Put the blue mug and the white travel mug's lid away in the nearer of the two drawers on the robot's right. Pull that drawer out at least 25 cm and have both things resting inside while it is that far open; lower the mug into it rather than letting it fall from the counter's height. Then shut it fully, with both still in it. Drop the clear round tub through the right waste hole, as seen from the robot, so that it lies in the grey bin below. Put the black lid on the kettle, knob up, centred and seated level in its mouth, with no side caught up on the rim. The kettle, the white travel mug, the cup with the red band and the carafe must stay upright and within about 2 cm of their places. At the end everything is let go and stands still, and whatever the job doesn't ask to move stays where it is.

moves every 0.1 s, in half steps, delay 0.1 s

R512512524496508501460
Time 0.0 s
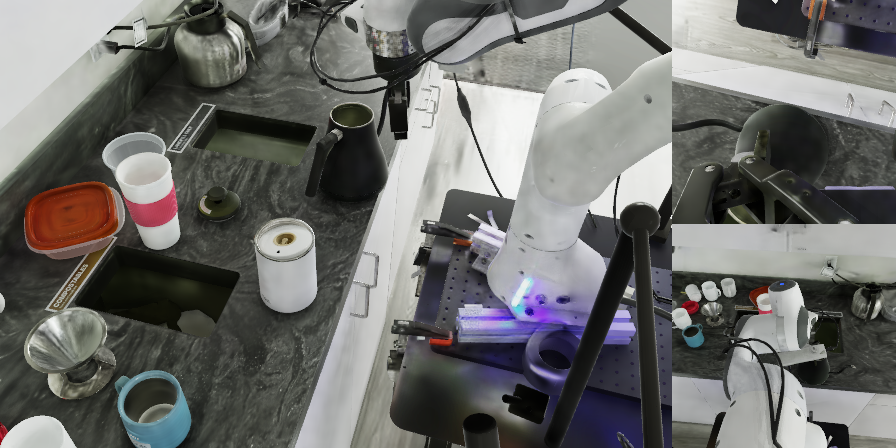C544 R527657473514597519493520402088e630571424

R527526546491516504460
R538536568486522505460
R542544585486526505460
R542546592486526505463
R542546592486526505473
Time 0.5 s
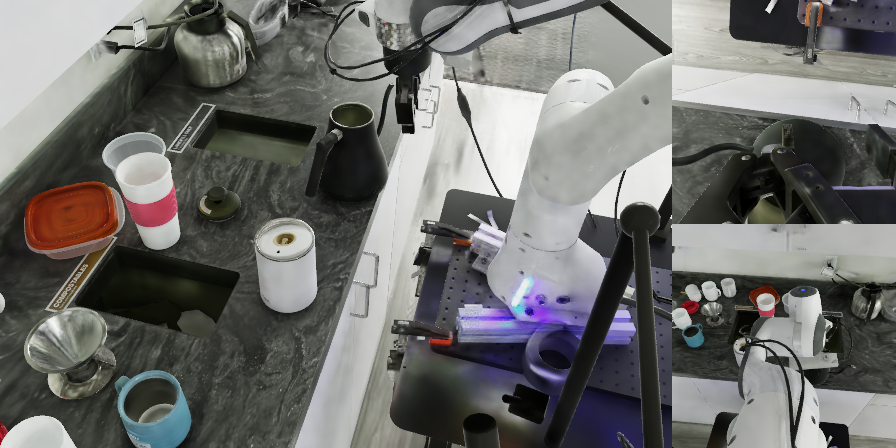C544 R532662480513599511481513403052e629570424

R540546591486526505483
R539548593487526503492
R539548593487526503500
R539548595489526503500
R538546599489526501500
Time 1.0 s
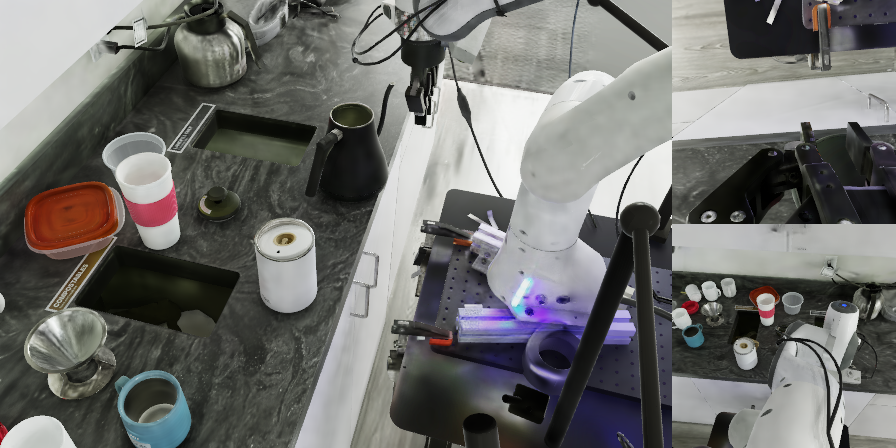C544 R539670494510599499463503407030e622566425

R537544601489526501500
R537544603489526501500
R537546603489526501500
R535548600489526501500
R534552600489528503500
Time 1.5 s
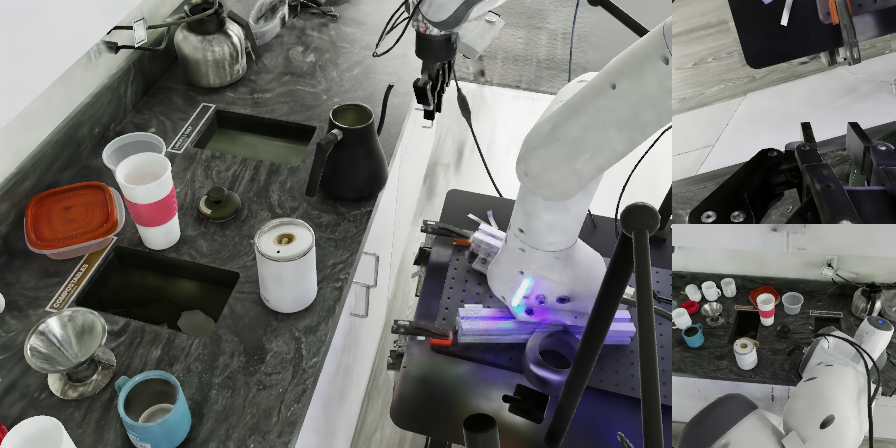C544 R546678509506599490448495415030e612561433

R534552600491528504500
R535554600491528504500
R535554600491528502500
R535556602493526502500
R535556602493526502500
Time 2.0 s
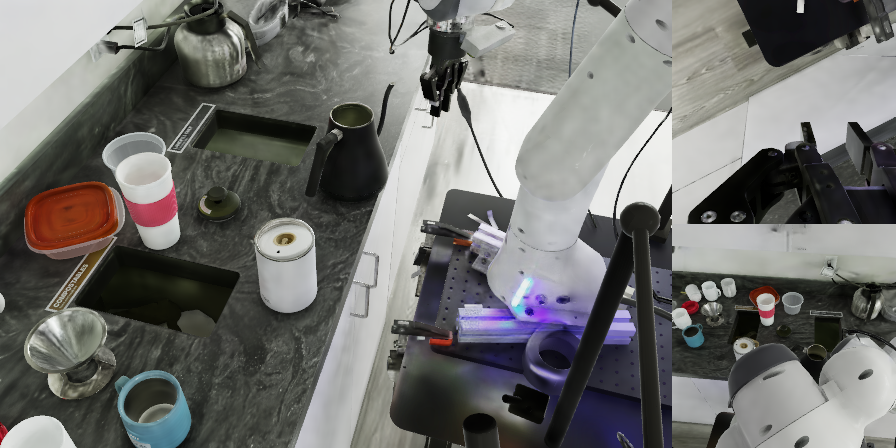C544 R552687523498599483433487427030e599557445

R533558604493526502500
R531558603495526503500
R530560605496524501500
R532560606496524501500
R534562606498524501500
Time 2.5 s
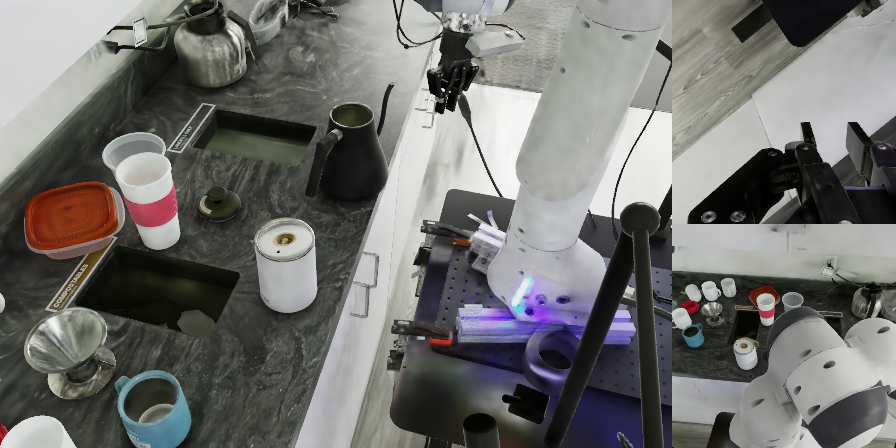C544 R557696538489597479421479442030e581559459

R536562605498524501500
R539562603497526503500
R533560602494526507500
R530558599494526509500
R525556600493526511500
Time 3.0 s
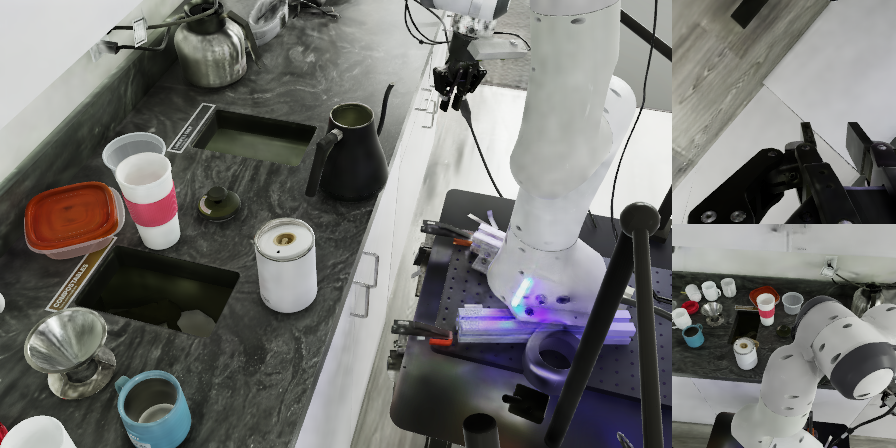C544 R563707556482597482412476459030e565568476

R523556601495526511500
R519556600494526513500
R518554602496526515500
R516552604498526516500
R516550604500528516500
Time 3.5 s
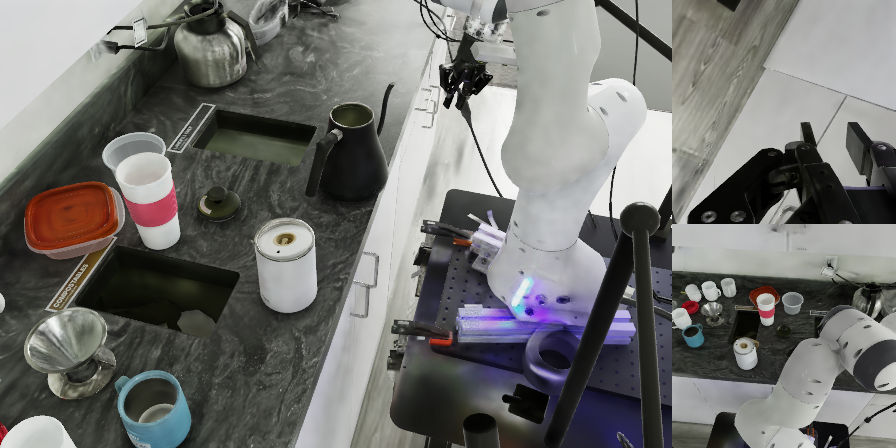C544 R567716570473595484408470475030e562578490

R513548607499528518500
R511544608499530518500
R508542610501532521500
R506538611501536521500
R503536613503538521500
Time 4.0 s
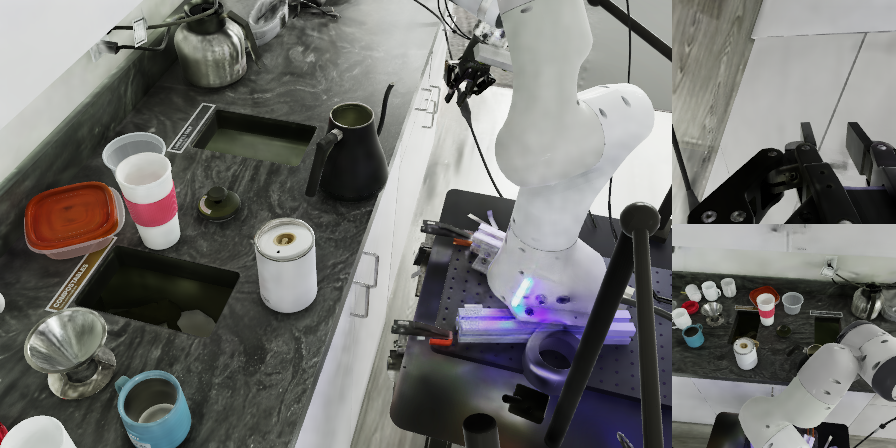C544 R570723586462592492408462491030e565590502

R498528609503538521500
R496522600503534521500
R493516587501530519500
R493508564500520515500
R490506555500518515500
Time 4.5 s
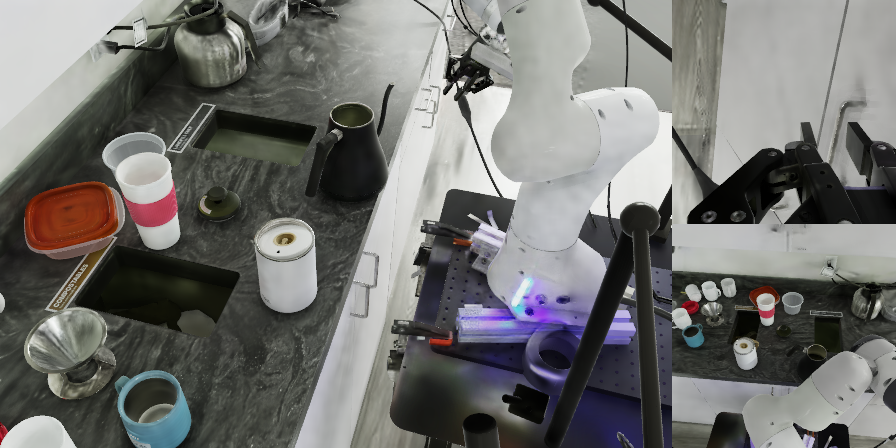C544 R571728602453588503412453509030e569599509

R487504548502518515500
R486504546503518513500
R491506541503518513500
R494506540501516511500
R496506538502516509500
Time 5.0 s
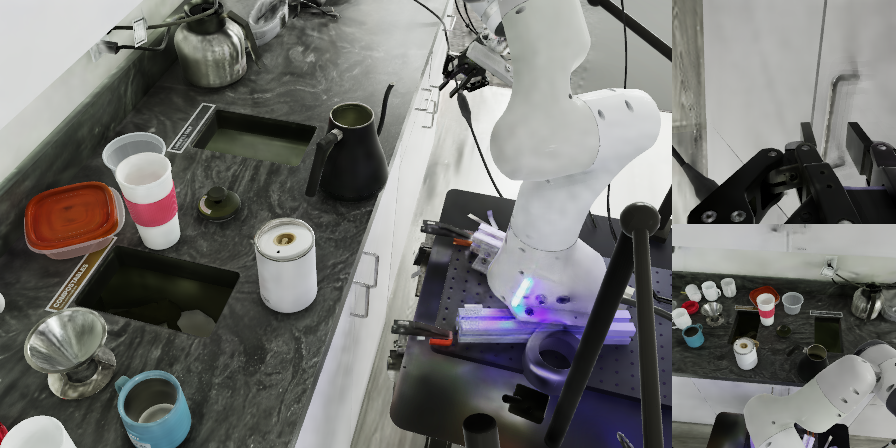C544 R569730607448585509417447516030e571602512

R496506538504516507500
R497504534503512505500
R499504529503510505500
R499506527503510505500
R502504525503510505500
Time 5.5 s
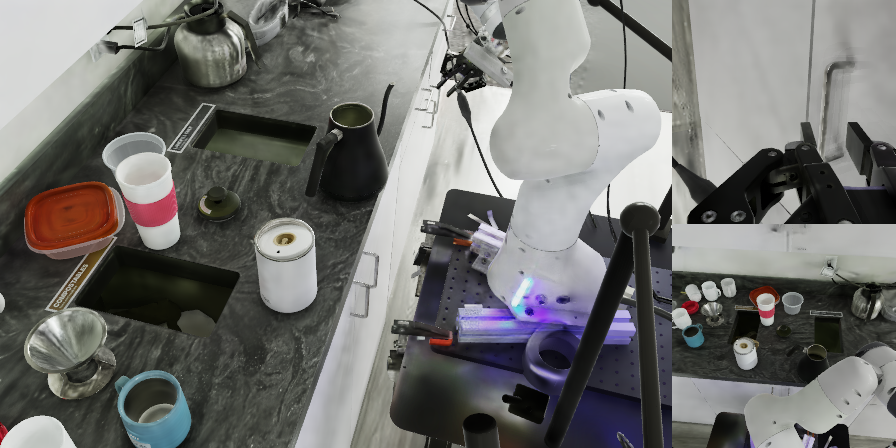C544 R567730610445583512420444520030e572604512

R503504521503508503500
R505502522501506502500
R503500519501506502500
R503500519
R503500519
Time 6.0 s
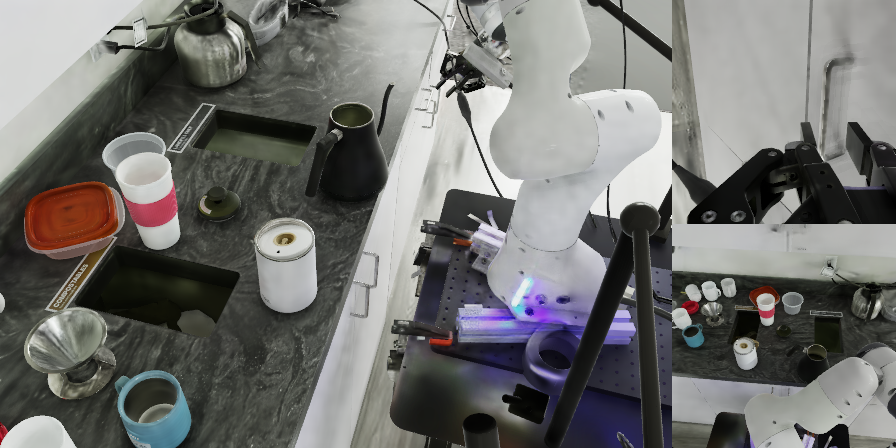C544 R567731611445582514420443521030e572605513

R504502518
R503502511
R502502507
hold
hold
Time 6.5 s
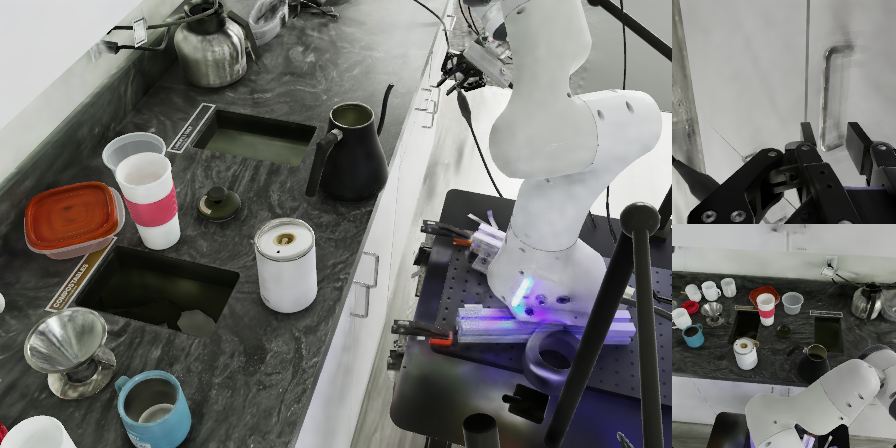C544 R568731613444582515422442523030e573606513

hold
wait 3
R481524501
R464548503501498498500
R453566506
R454568509
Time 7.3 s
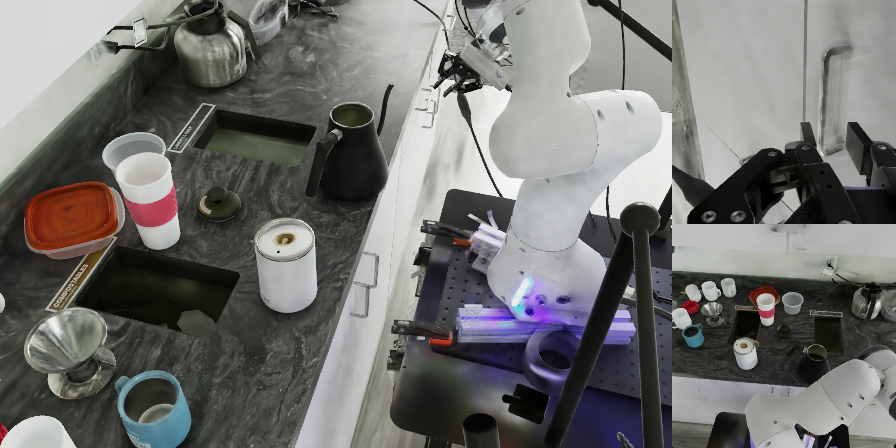C544 R565734613444581515422442523030e573607514

R464562511
R479542511
R489524510
R496510509502500499470
R498502506502500499470
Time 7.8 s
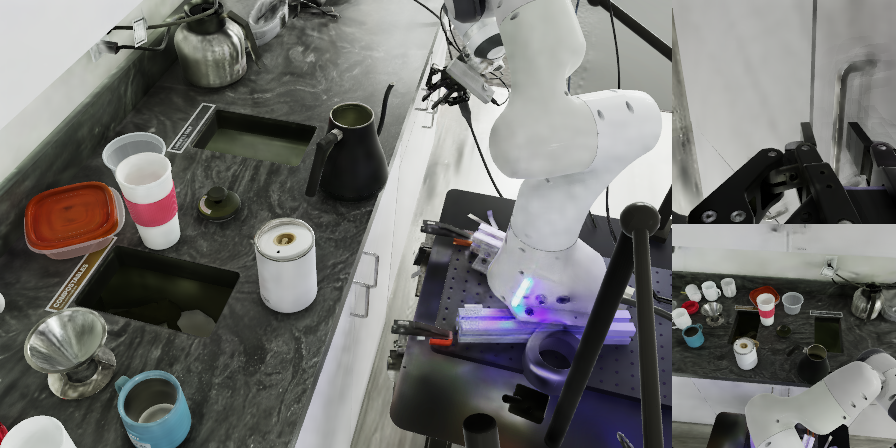C544 R560743614445582515421443523028e571614516

R499498504502498499472
R499500502501498498482
R504502499501498498491
R505502497501498498491
R505502497501498498491
R505502497
R505502497
R504502499
R505502497
R534500490500498494491
R563498481498498491491
R570498479498498491491
R598498472497498487491
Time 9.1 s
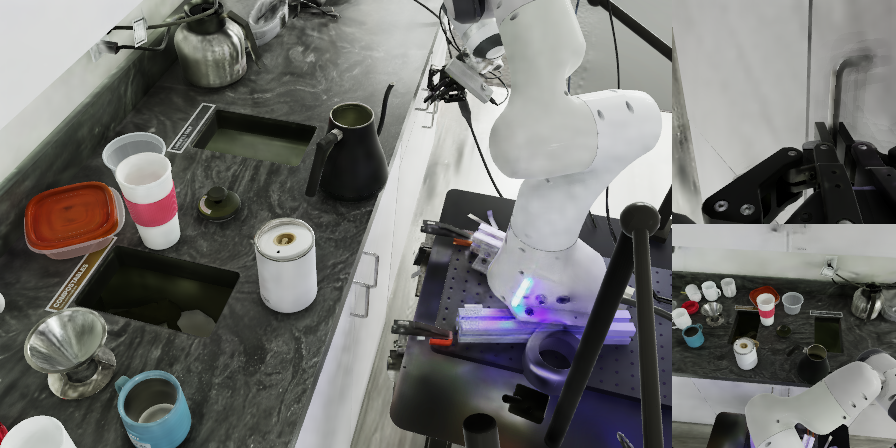C544 R559743615444582516422442523009e571614516

R619498465496498482491
R634498461497498481491
R643498459497498481491
R639498460497496481491
R626498463497496481491
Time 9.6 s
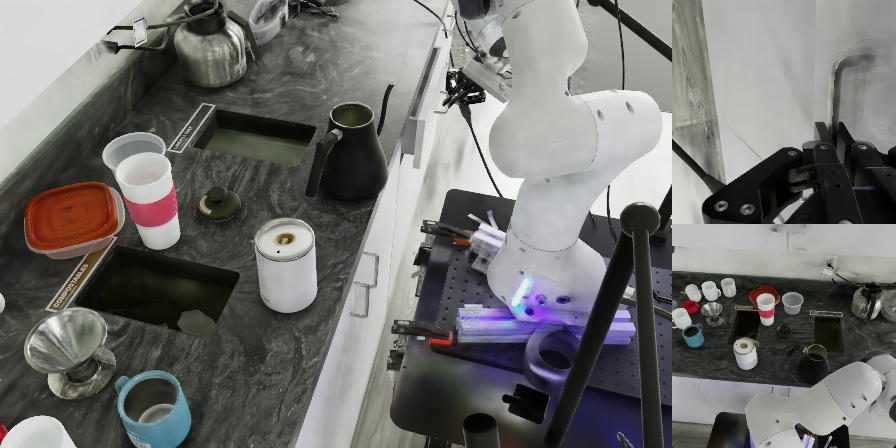C544 R573743611450585514418448525009e573612516

R608498468498496483491
R581498476500496485491
R568498479501496488491
R561498481501496490491
R558498482501496490491
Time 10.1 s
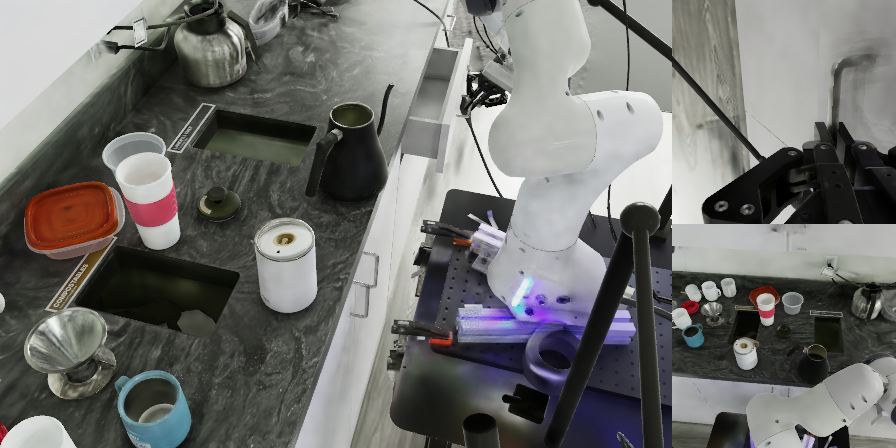C544 R586743607454588513416453526009e576610516

R558498482499496489491
R558498482499496489491
R557498482499496489491
R557498482501496490491
R557498482501496490491
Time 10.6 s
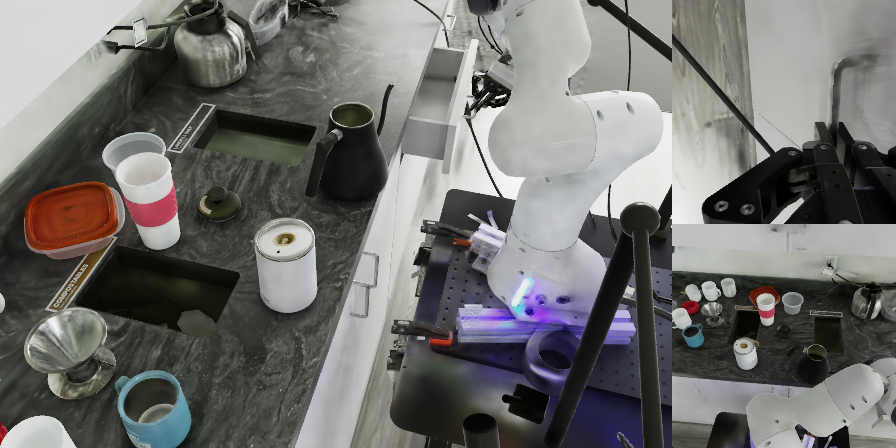C544 R590743606456589512415454526009e577610516

R550498484500496492491
R545498485500496492491
R538498487500496492491
R536498489500496492491
R534498488500496492491
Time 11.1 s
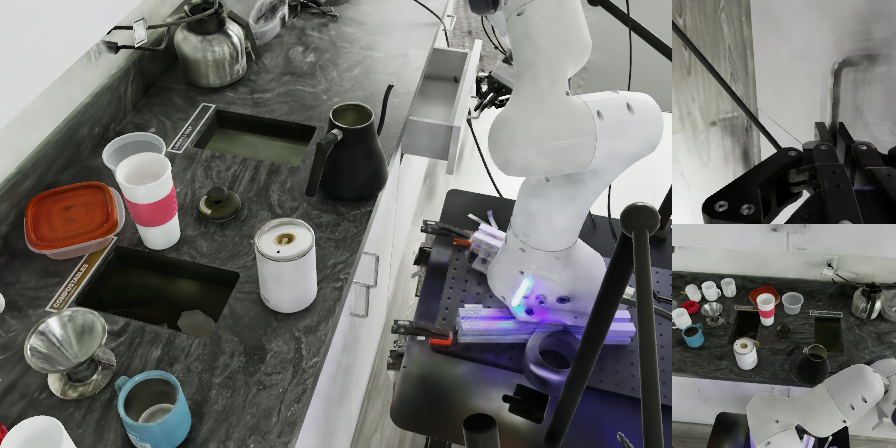C544 R592743606457589512414455526009e578610516

R534498488500496492491
R534498488500496492491
R534498488500496492491
R516498494501498496517
R499500498501498498517
R499500498501498498517
R495498497500498500508
R508472494496498484500
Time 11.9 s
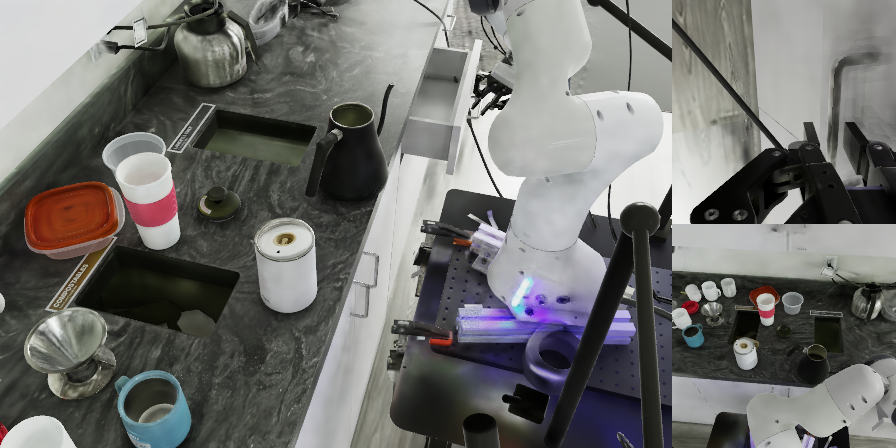C544 R592743606457590512414456526026e577610515

R519444491492496467500
R520420487489488456500
R512400485488482451500
R501394480489472454474
R501398473490466458474
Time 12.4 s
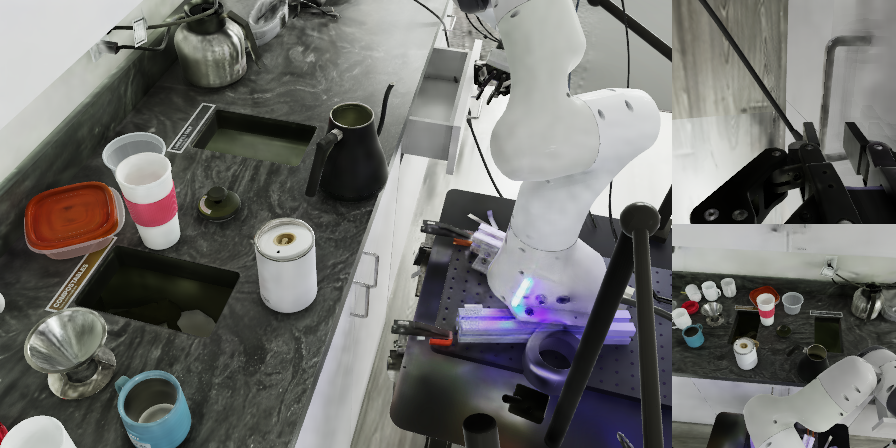C544 R595733608479598506405478520023e569606512

R497402470489460462477
R500404467489458464486
R499410467487458463500
R494414467486458465500
R472428472490454477500
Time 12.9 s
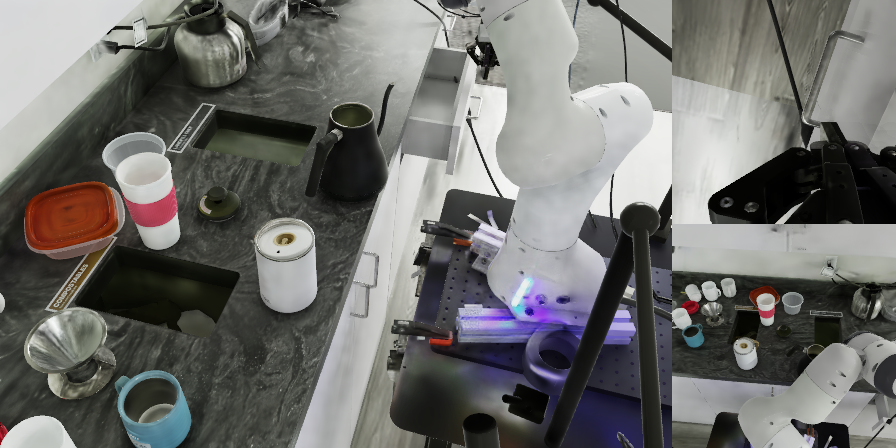C544 R593719610501600502400501497000e560600507

R454438478490452489500
R437454481491450502500
R429464487492448508500
R422474492491446512500
R416482498493444513500
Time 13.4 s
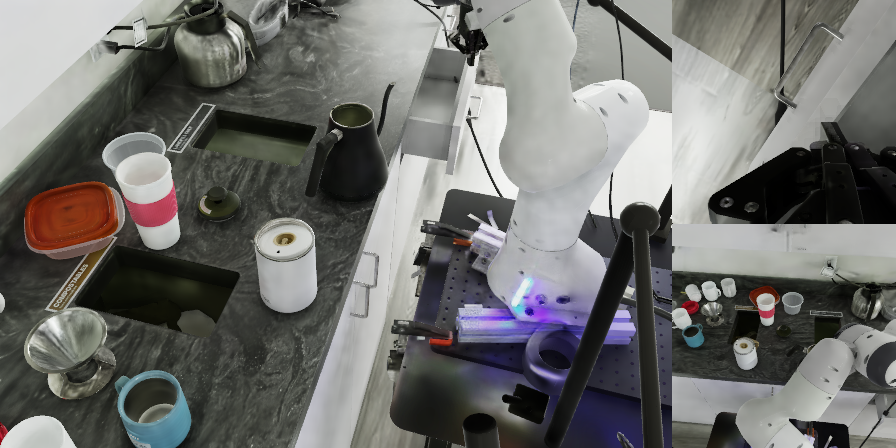C544 R582711611507600503405507470000e556597503

R430506498494442513500
R447530498494440513500
R474556495497442512500
R497574497499446510500
R515582498500452508500
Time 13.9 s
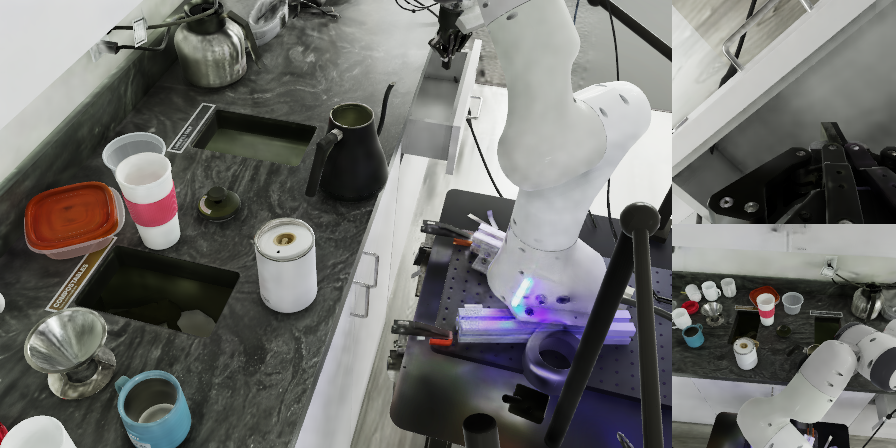C544 R568716612498600502420500440000e557597504

R524584496501456504500
R537560493500468500500
R546536491498480493500
R566514486494488484500
R582502480493490473500
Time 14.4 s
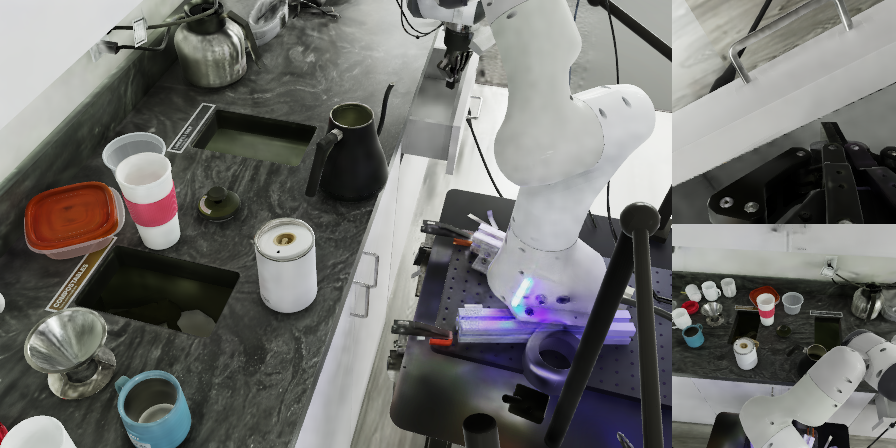C544 R573728610498600501432499426000e560602508

R580496478491492473500
R597496470488494466500
R613496464487498462500
R623496456485498457500
R603496461486500465500
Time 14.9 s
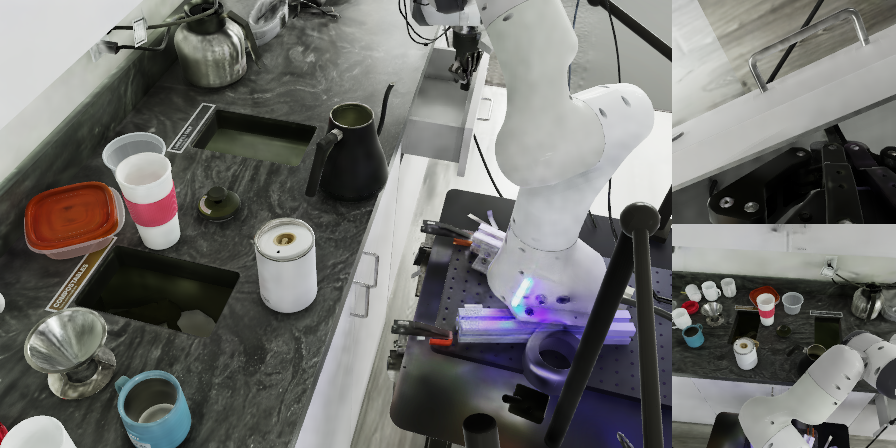C544 R586729609514599498435508424000e559604509

R598494460486500467500
R589492461487500472500
R584492462487500472500
R578490463488500474500
R571490465488500476500
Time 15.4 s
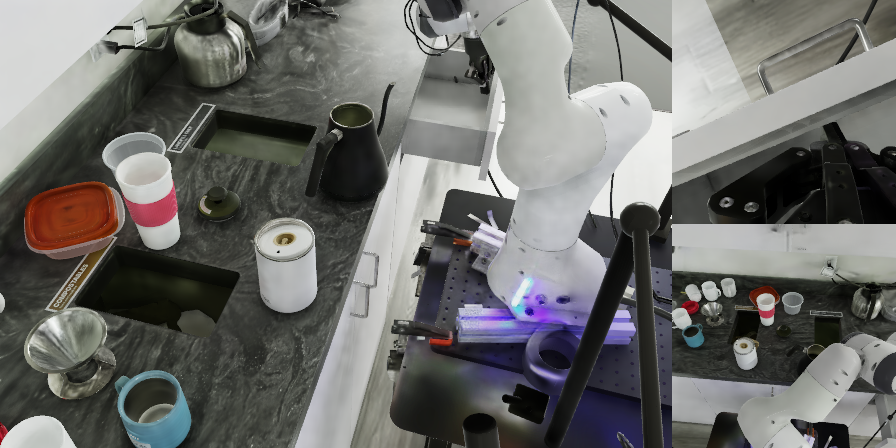C544 R596730606527596495437514423000e557606509

R565488465489502479500
R558488468489502480500
R549488470490502485500
R547488471490502485500
R547488471490502485500
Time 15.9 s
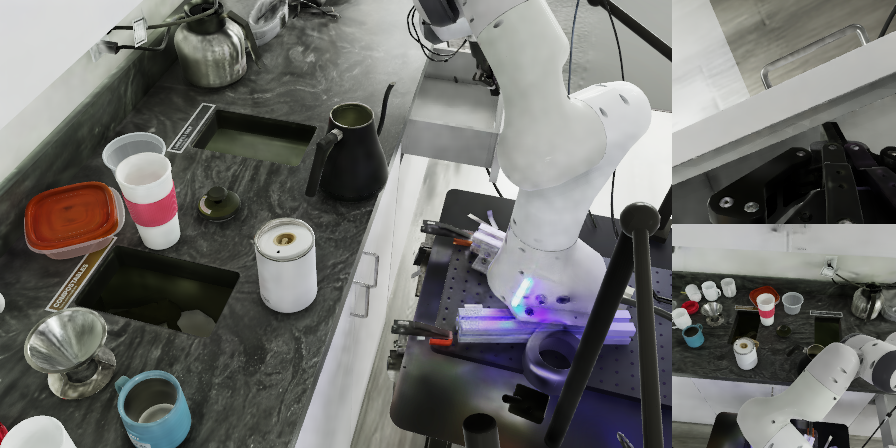C544 R602730605534594493438517423000e555608509

R549488470490502485500
R549486472490502485500
R543486472491502487500
R538486473491502487500
R533486476492502490500
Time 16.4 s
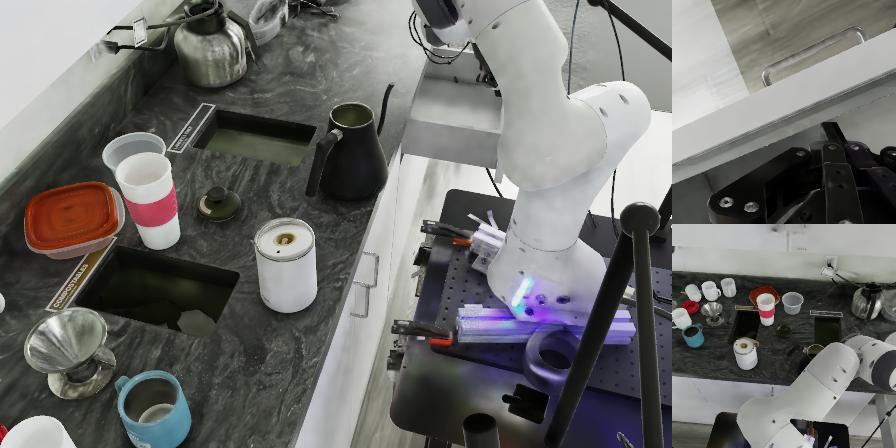C544 R605730604537593492439518423000e555609509

R531486475492502490500
R529486475492502492500
R529486475492502492500
R527488476494502492500
R524488479493502494500
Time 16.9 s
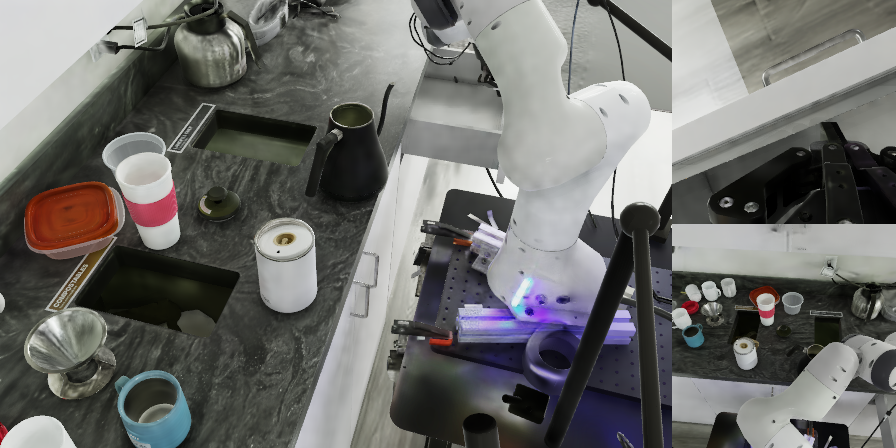C544 R606729603538592491439518423000e555609509

R522490481493500494500
R517492482495500495500
R512494485
R509494488
R504496491
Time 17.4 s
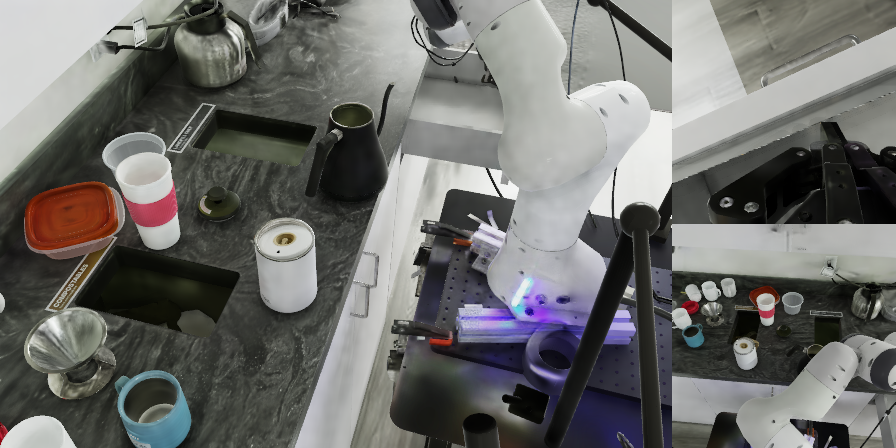C544 R609729602541591490439519423000e554609509

R501498496
hold
R496498499
R496498499
R496498499
R496498499
R496498499
R496498499
R496498499
R496498499
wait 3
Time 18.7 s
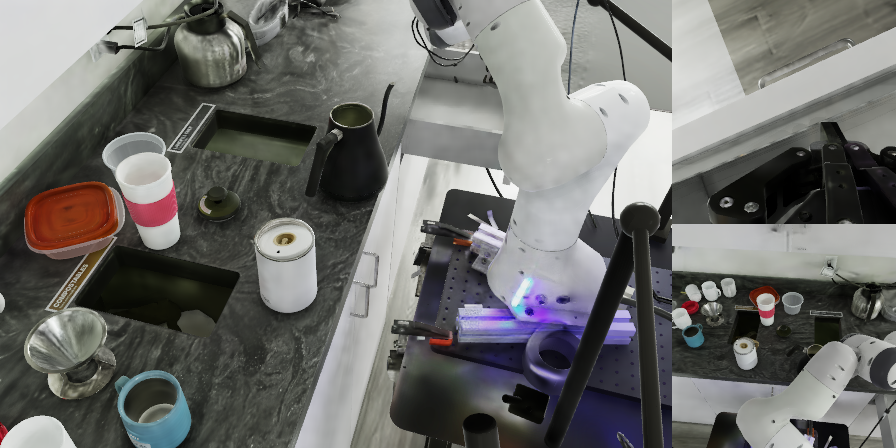C544 R609728600542590489439518423000e554608509

hold
R498502501
R497502503
R497502503
R463468500499498510540
R430434498501494521540
R408422488502492525537
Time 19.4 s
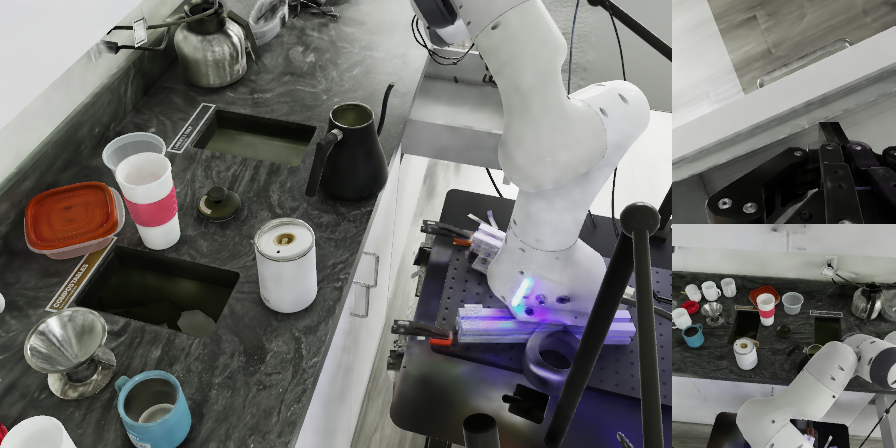C544 R608727600541591489439518423007e554607508

R399422475501490527528
R401438461499490527519
R403454454500490525510
R408466451498490522500
R409470451501490521500
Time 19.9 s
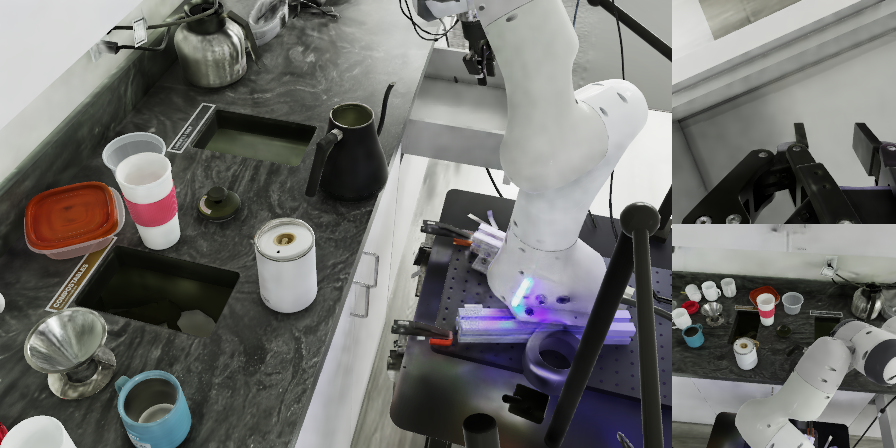C544 R591714597528595491440510421040e554593500

R409470451501490521500
R411470454503490521500
R410472456505490522500
R410472458505492520500
R409474459507492520500
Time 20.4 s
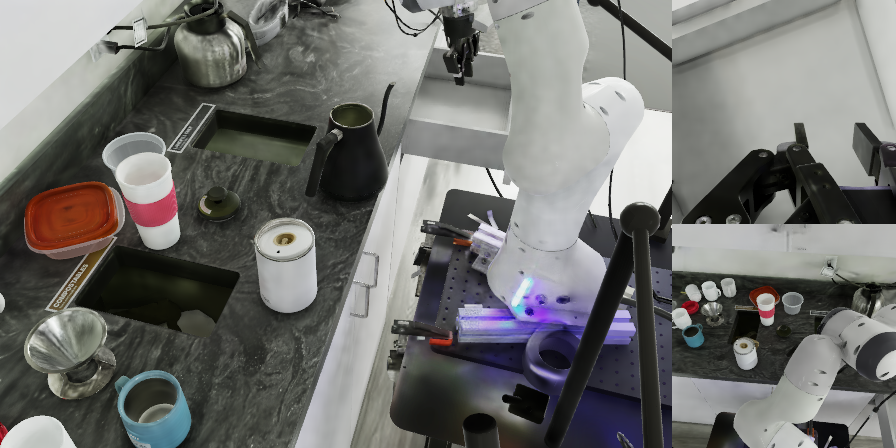C544 R575709588519598490443503418040e555583492

R409476461507494520500
R411476462509494519500
R410476464509496519500
R410478464509498519500
R410478464508498519500
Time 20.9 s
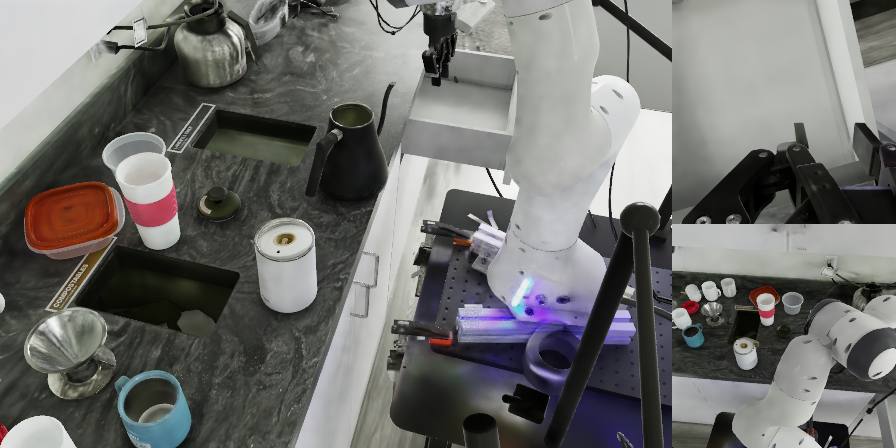C544 R558704579511599492447499415040e556576483

R410478464508500519500
R412478464509500519500
R412478466509500519500
R412478464510500517500
R412478464510500517500
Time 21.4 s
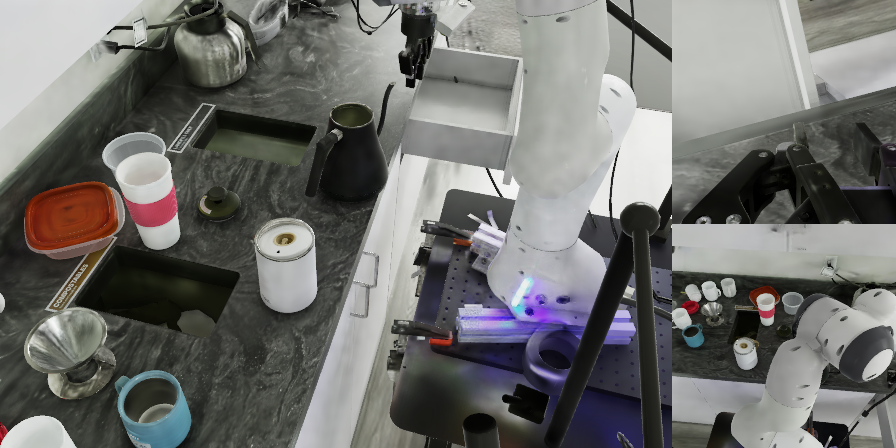C544 R542700571502600494450496413040e558570476

R412480466510500517500
R412480466509500519500
R412480466508502519500
R414480467508502519500
R413480469508502517500
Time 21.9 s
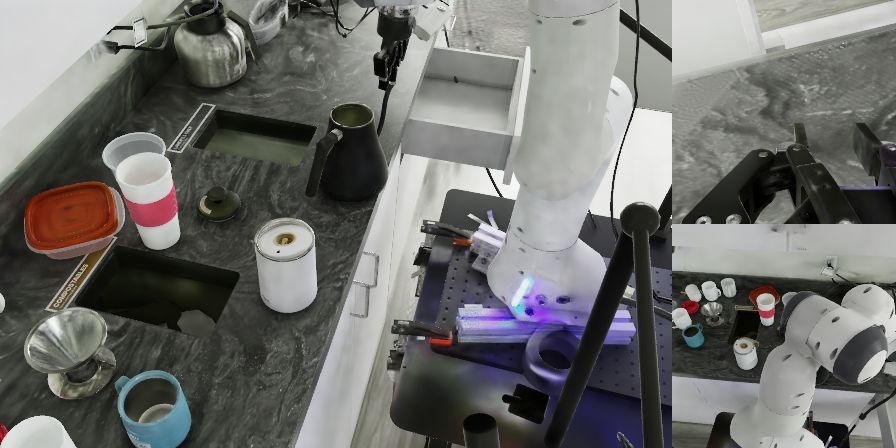C544 R524696561493600496454493412040e560566469

R413480469510502517500
R413482469510502517500
R411482468508502517500
R413482469508502517500
R413482469508502517500
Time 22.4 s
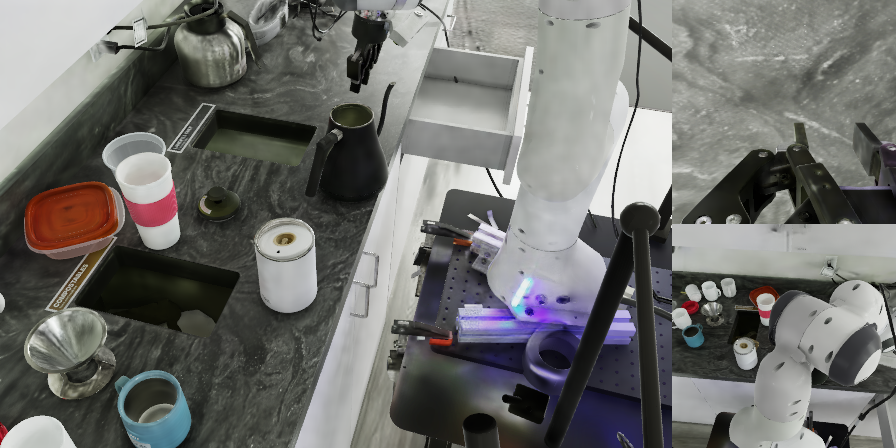C544 R509692554485599498456492410040e562564465

R413484471508502517500
R413484469508502517500
R415484471508502517500
R415484471508502517500
R415486471508502517500
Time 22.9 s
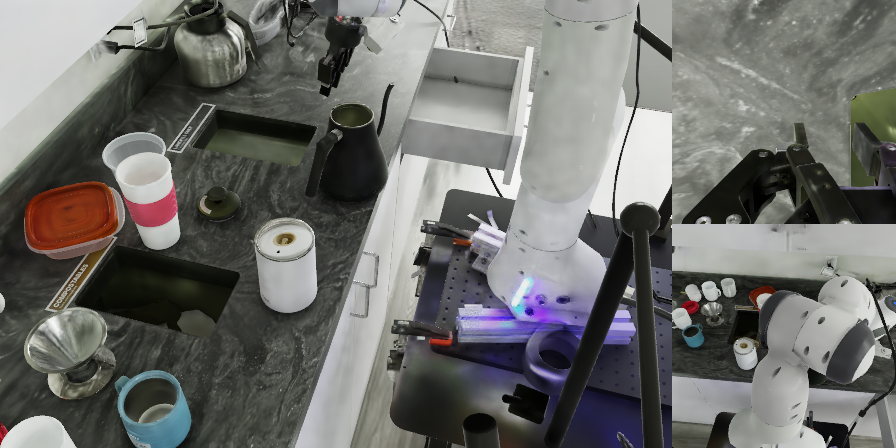C544 R491688544476597501460491409040e561562461

R415486471508502517500
R413486471508502517500
R413488471508502517500
R413488471508504517500
R414488473508504517500
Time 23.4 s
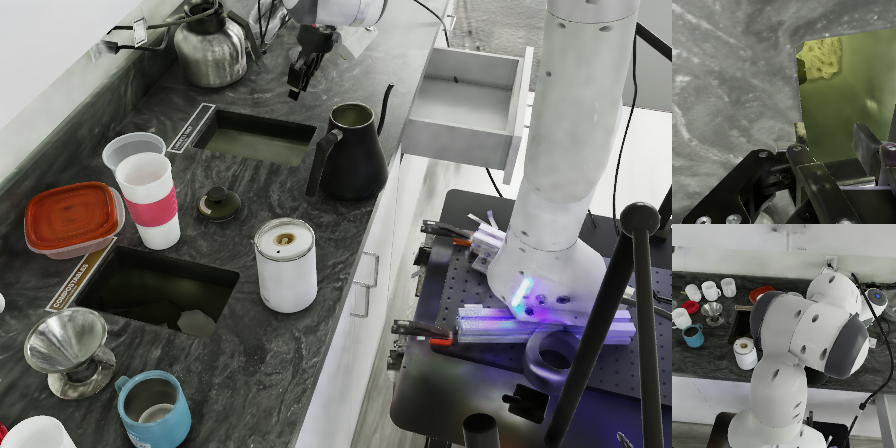C544 R476685536469595503463491408040e560562458

R414488473507504514500
R414490475507504514500
R409490476507504514500
R405490477508502517500
R404492481509502515500
